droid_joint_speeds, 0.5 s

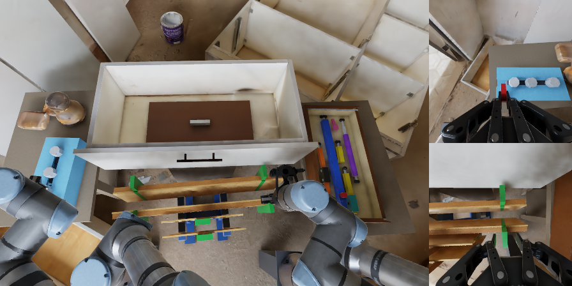R joints -34 -54 -144 -68 86 48, 266 -231 641, 10 1 -99, 13 -99 0, 52. L joints -29 -50 -139 -60 102 -28, 214 572 732, -1 42 -91, 100 2 0, 14. Camera 148 6 1476, 37 -1 -93, 4 -100 2

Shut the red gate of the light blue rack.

[0.00, 0.00, 0.00, 0.00, 0.00, 0.00, 0.41, 0.24, -0.33, 0.25, -0.31, -0.21, 0.20, 1.00]
